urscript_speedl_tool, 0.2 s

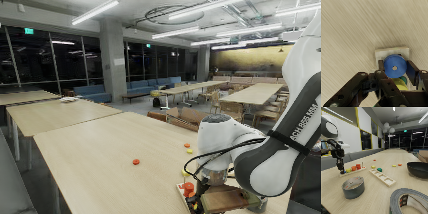R 136 472 385, -1 100 0, -99 -1 -16, 36. Camera 500, 0 25 97, 100 2 0

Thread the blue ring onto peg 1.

speedl(in_tool([0.002, 0.003, -0.012, -0.01, -0.01, -0.02]), a=5)
rq_move(97)
